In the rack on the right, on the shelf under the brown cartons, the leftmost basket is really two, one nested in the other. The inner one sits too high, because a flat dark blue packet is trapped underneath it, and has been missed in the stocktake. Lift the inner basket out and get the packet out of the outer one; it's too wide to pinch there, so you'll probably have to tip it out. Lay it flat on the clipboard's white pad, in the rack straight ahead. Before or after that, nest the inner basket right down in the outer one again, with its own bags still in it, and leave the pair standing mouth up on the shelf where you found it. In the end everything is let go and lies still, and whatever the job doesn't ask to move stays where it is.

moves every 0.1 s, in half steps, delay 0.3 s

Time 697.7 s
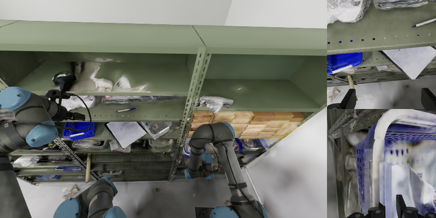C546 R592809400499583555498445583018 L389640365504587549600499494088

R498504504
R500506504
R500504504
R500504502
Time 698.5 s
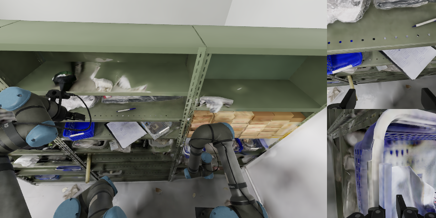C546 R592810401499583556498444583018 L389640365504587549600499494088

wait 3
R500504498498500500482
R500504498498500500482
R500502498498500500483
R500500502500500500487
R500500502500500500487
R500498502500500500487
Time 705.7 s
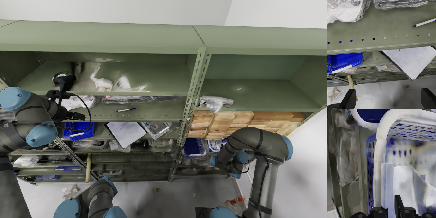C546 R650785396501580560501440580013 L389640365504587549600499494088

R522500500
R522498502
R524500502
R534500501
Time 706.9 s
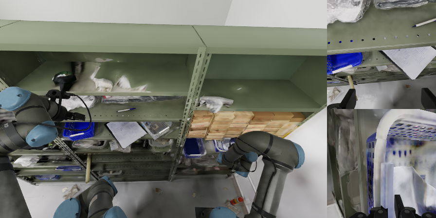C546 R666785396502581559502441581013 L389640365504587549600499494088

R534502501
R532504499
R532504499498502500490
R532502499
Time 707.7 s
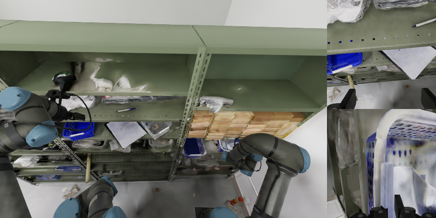C546 R677785396503581559503441581013 L389640365504587549600499494088

R524504500
R534502499
R532502499500502500490
R532502499
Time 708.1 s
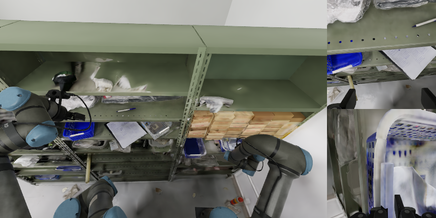C546 R681785396503581559503441581013 L389640365504587549600499494088

R532504499
R532504499
R532504499
R520502500
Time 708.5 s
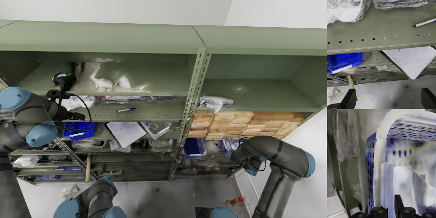C546 R688785396503581559504441581013 L389640365504587549600499494088

R522504498498502500490
R522506500
R532506499
R532506499
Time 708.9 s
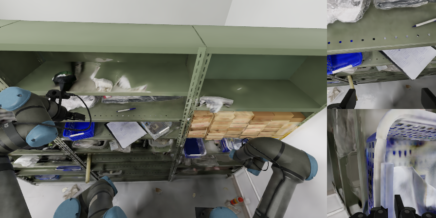C546 R693786396504581558504441581013 L389640365504587549600499494088

R532506499498502500490
R532508501
R520506500
R518514498496500500490
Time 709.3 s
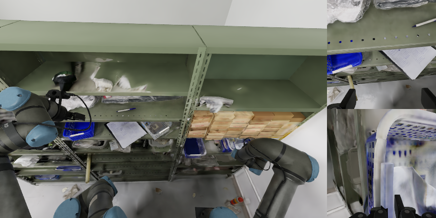C546 R699786396504581558505442581013 L389640365504587549600499494088

R516520498492500503490
R522528500490502501490
R518528500490504501490
R510520501494502501525
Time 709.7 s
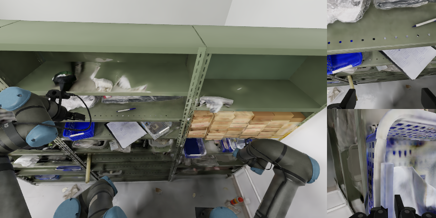C546 R703788397504583556505444583013 L389640365504587549600499494088

R502508502498500502525
R498502500500500500525
R498504496498500500514
R498504498
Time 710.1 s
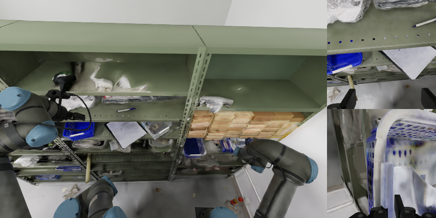C546 R705791397505585552506447585024 L389640365504587549600499494088

R496504500
hold
hold
hold
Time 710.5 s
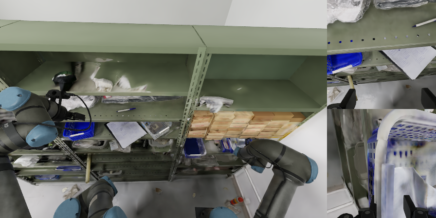C546 R705792397505585552507448585038 L389640365504587549600499494088

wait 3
R499482486
R495462474
R484446459502496500500
R473444454504490500500
R472458461504490500500
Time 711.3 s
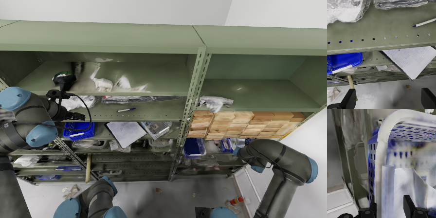C546 R705790395504586551507448585038 L389640365504587549600499494088

R479468472504492500500
R484480479502494500500
R484480479502494500500
R486482483502494500500
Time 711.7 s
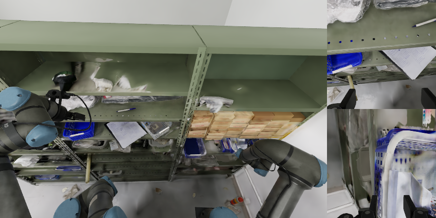C546 R700783388502585553503447585038 L389640365504587549600499494088

R486482483
R491484487502496500500
R491484487502496500500
R493486489
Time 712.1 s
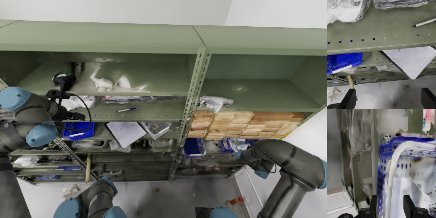C546 R696780384499584554499446584038 L389640365504587549600499494088

R493486489502496500500
R495486490
R495488492
R495490492502498498500
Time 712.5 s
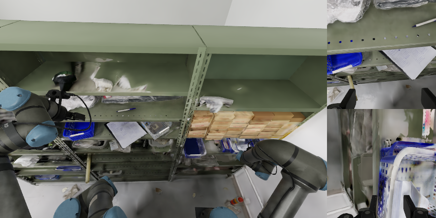C546 R694778382498584554498446584038 L389640365504587549600499494088

R495490494
R495490494
R497490494502498500500
R497490494
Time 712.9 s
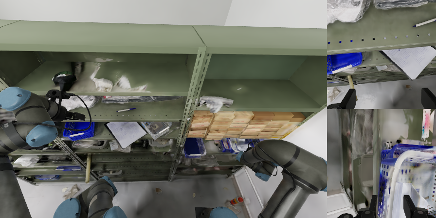C546 R693777381497584555496445584038 L389640365504587549600499494088

R497490494
R498492496
R500492496
R500492498500498500500
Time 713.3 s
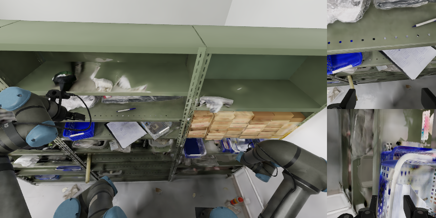C546 R691776379496583555495445583038 L389640365504587549600499494088

R500492496
R500492498
R500492496
R500492498
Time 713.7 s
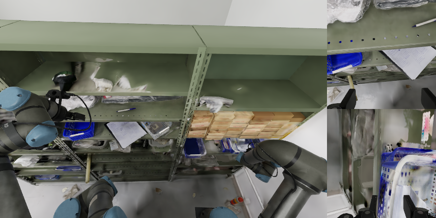C546 R691776379496584555495445583038 L389640365504587549600499494088

R500492496502498500500
R500492498
R500492496
R500492496
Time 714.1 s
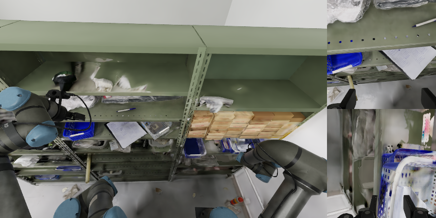C546 R690775378495583555494445583038 L389640365504587549600499494088

R500492498
R502494500
R502496500
R504496500
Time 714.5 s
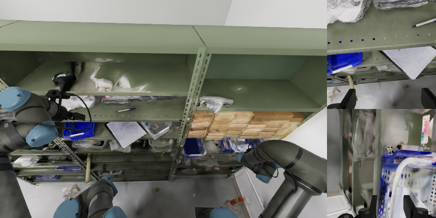C546 R690775377495583555494445583038 L389640365504587549600499494088

R502496500
hold
hold
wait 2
R487506509
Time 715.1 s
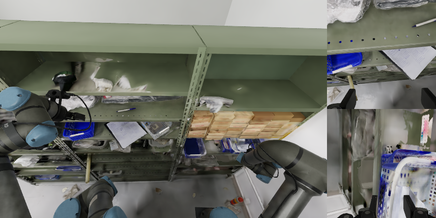C546 R690774377495583555494444583038 L389640365504587549600499494088

R449526531496498502500
R393554561490498503500
R335580578486500503500
R293592582484502504500
R264598573484502502500
R252594554486502499500
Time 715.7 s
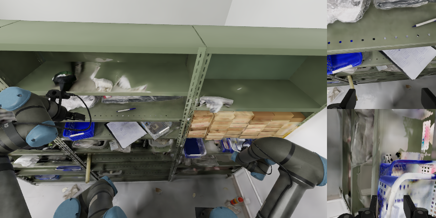C546 R678780385494585553494447585038 L389640365504587549600499494088

R252586530488502497500
R266574507492502497500
R294560490494502497500
R331546480
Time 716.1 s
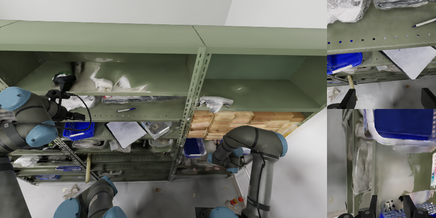C546 R635796397494589545495455589038 L389640365504587549600499494088

R375532478500502496500
R424520481
R467510489
R491506495
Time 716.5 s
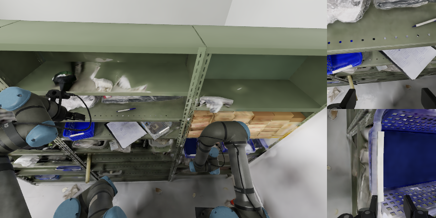C546 R596807396497591542495458590038 L389640365504587549600499494088

R500504498
R500504498
hold
hold
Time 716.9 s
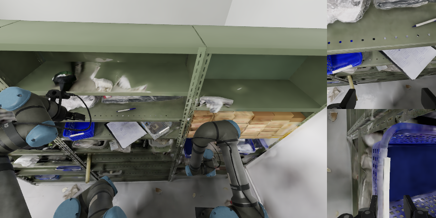C546 R592808395498590543495457590038 L389640365504587549600499494088

R500512504
R499522510
R499526512
R499526510
R499526510
R499526512
R499524510
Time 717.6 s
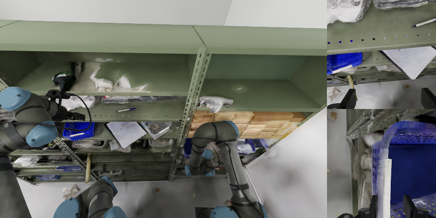C546 R592812396498590542495457590038 L389640365504587549600499494088

R499522510
R501522508
R501522510
R501524508
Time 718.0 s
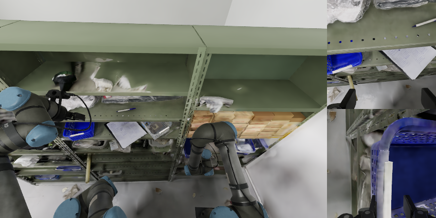C546 R592816398498591542495457590038 L389640365504587549600499494088

R501516506498500500462
R500506502498500500462
R502500500500500500464
R502496502502500500480
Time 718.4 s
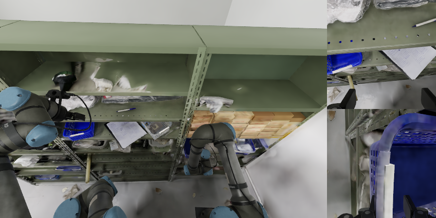C546 R591819400498591542495458590037 L389640365504587549600499494088

R502498502502500500488
R502500500500500500488
R500498502500500500488
hold
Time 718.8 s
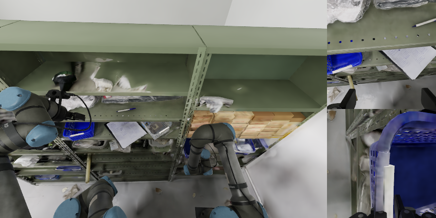C546 R591820400498591542495458591013 L389640365504587549600499494088

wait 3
R514486495
R529474487
R540466482
R538466482
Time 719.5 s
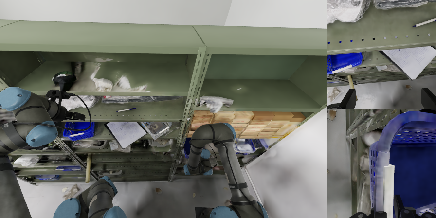C546 R592820400498591542495458591013 L389640365504587549600499494088

R538466482
R538464482
R525478488
R512490495
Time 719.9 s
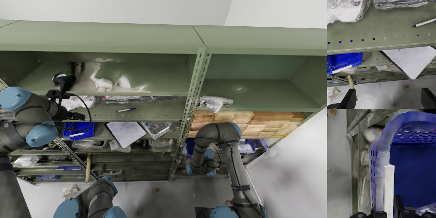C546 R599813397498591542495458591013 L389640365504587549600499494088

hold
hold
hold
hold
